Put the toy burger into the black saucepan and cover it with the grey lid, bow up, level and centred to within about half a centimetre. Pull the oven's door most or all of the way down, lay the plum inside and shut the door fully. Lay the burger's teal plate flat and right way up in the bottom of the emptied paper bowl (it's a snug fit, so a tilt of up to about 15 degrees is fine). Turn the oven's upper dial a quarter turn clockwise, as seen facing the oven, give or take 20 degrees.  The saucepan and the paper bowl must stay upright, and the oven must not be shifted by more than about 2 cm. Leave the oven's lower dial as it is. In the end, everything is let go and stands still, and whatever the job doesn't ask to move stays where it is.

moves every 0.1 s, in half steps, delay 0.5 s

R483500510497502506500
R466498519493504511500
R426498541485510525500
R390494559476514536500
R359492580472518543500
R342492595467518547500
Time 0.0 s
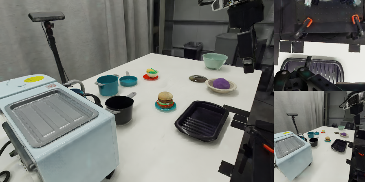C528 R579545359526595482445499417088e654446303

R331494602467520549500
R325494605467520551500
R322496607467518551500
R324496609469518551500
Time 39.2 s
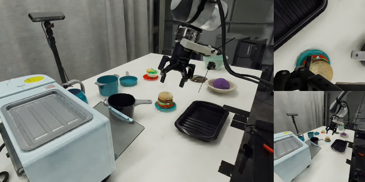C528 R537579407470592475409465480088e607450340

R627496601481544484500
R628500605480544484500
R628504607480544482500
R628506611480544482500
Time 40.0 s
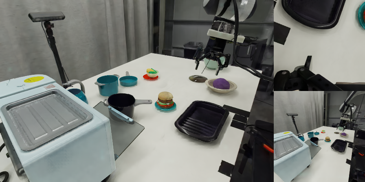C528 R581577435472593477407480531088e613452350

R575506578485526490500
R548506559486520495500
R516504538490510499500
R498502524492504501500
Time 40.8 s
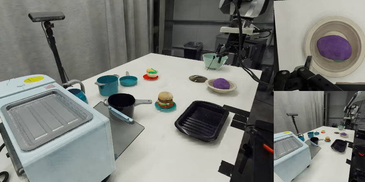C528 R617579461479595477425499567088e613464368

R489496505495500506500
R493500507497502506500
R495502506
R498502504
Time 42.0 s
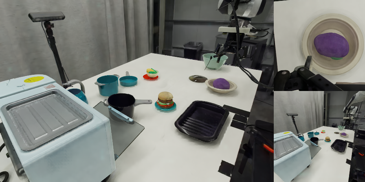C528 R616579463477594474427501568088e612468372

R498500498502486500500
R494502497502472500500
R490506497500446500500
R492510497500424496500
R496516502499406494500
R496522504501394492500
R497526508501390492500
R497526508501388492500
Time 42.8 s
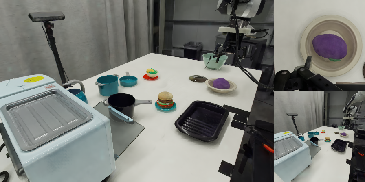C528 R615579463477594474421498562088e612468372

R499522508501392492500
R499520510501396490500
R501526510505414490500
R505534511505430492500
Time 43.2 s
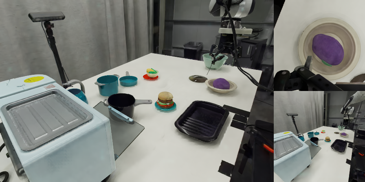C528 R611580462490594467402496520088e611470373

R514556499505454492500
R523576490505472492500
R530588483505484492500
R530594479505488492500
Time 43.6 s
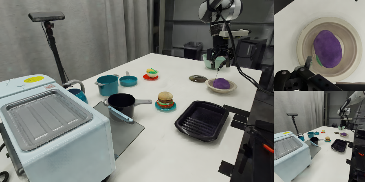C528 R609583461508594466405496468088e608472374

R526580481505490494500
R520568484507492495500
R515542491506494497500
R510522499506496497500
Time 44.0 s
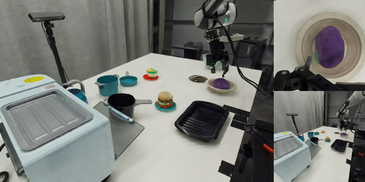C528 R609590461515594469414497448088e606473374

R508508503506496497500
R506504505506496499500
R506504505506496499500
R506504505506496499500
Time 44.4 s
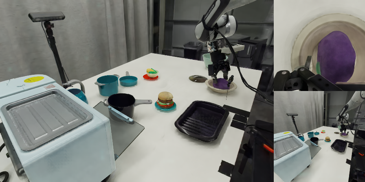C528 R612602458517593469416498446088e604476376

R504502500504496498500
R504500496
R502496496
R500494496
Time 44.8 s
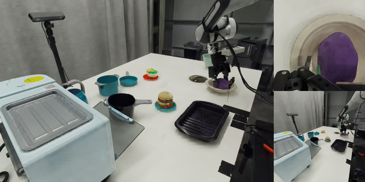C528 R613603457518593469416498446088e604476376

R500494496
R498494498
hold
hold
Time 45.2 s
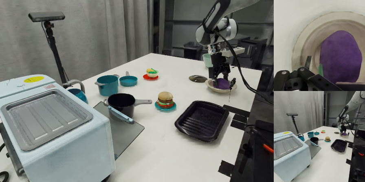C528 R613604458518594471417499445088e604476376

hold
hold
hold
hold
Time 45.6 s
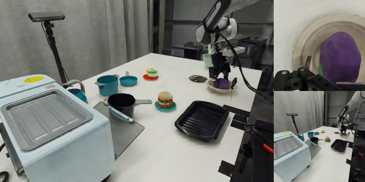C528 R613603458518594472417500444088e604476376

R502502500500500498460
R502500500500500498460
R502500500500502498460
R502500502500502498460
R502500502500502498460
R502500502500502500460
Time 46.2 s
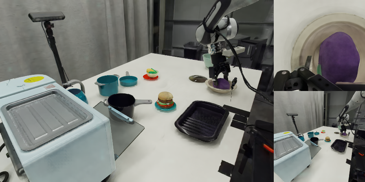C528 R613603458518594472417499444086e604475375

R502482502500500500460
R502462502500500500460
R500418500500500500460
R498378498
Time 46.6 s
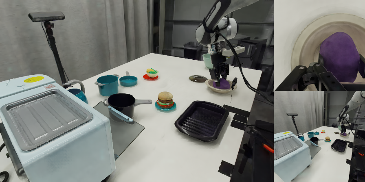C528 R613603457519594472417500444053e604475375

R487358487496504502490
R480352480494508501490
R459376466488516503490
R442404454484522502490
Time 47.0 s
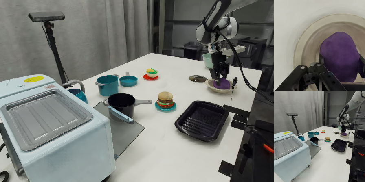C528 R614602458519594472417500444052e604475375

R412438435478532504490
R383462420471542505490
R354476409467552507490
R341478404465556509490
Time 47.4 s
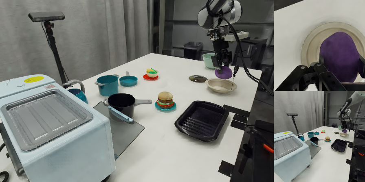C528 R612583458518594472416500446052e607467369

R337478403463558508490
R337476403463560510490
R339474405463560510490
R341472404463560510490
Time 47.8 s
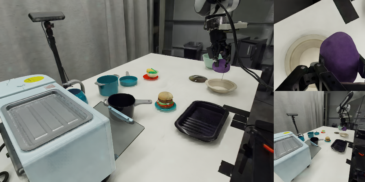C528 R604574450514592463409497458052e608464365

R341474400463560510490
R342472394463558510490
R342470390465556511490
R342470390467554511490
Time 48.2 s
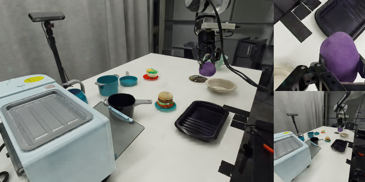C528 R578571433496584445401490491052e605464364

R342472392471550509490
R344476394475548510490
R344480396477544508490
R346484396479542508490
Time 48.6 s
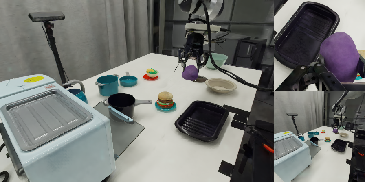C528 R554570419476573436403488522052e603463362

R347484398481540506490
R349486400481538506490
R351486403481538506490
R351486405481538506490
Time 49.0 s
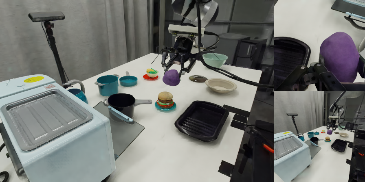C528 R531568403459563433411491545052e601460356

R354492409481536506490
R360496412483534504490
R371510419485526505490
R379524426490520503490
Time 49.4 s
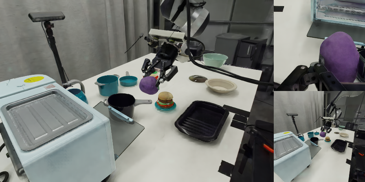C528 R508568386447556436421494561052e598458350

R388542434492514503490
R389552443494512503490
R387556448496510504490
R384558450496508504490
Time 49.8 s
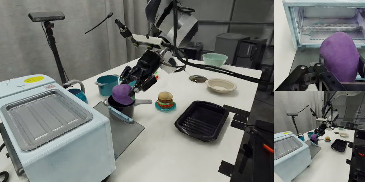C528 R488568372438550440430498571052e594458346

R388556455498506504490
R392552459497506506490
R399548466497506506490
R406544471497506506490
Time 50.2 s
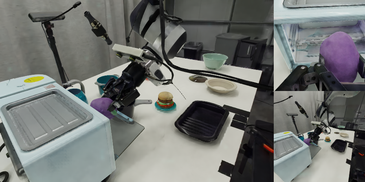C528 R474572358434549443434500575052e588461342

R418536478497506506490
R427530485497508506490
R442518496497508506490
R455510506495508506490
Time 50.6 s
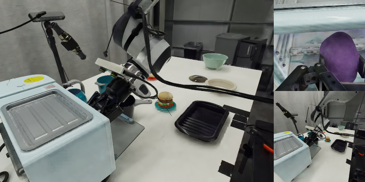C528 R460581347435549443434501576052e579468341

R465504511495508506536
R471500513495508506536
R473498511498506504536
R475498512498506504528
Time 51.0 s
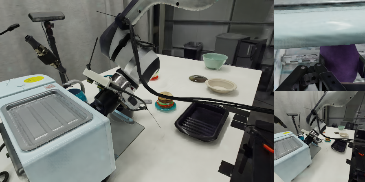C528 R452587341435549443434501575052e573474341

R479500508498506504518
R485504505498504502509
R492504501
hold
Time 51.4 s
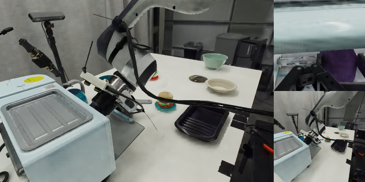C528 R450588341434549443435501576065e572476341

hold
hold
R504498500
R504498500
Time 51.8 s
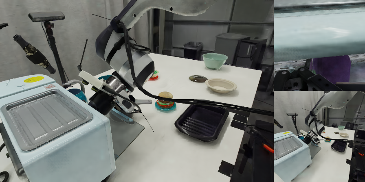C528 R448588342432547444437501577088e571477341

R504498498
R504498498
R504498498
R504498498
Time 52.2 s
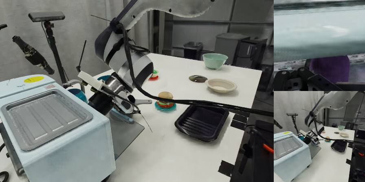C528 R447588342432547444437501578088e571478342

R504498498
R517490510
R532480521
R564458547
R596438566
R627420577
R647408581498494498500
R663418561503492492460
R673434539507492487460
R686454507512492477460
R698470486515492469460
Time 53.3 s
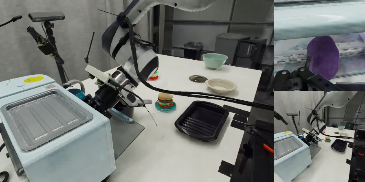C528 R452584351430547446439500579088e575474343

R687486477517494470460
R673500481517496470460
R642530490513498475460
R615556499510498481466
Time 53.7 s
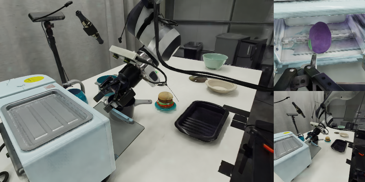C528 R472574365431551448439497579069e587462344

R580582508505498486476
R555600516503498490486
R525592509501498494500
R502578500
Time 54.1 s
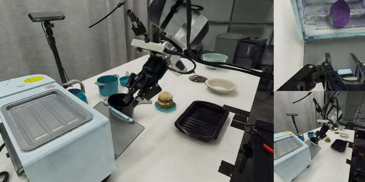C528 R496573365440564452436498577029e600453338

R479556486
R462538476
R453528467
R451524465
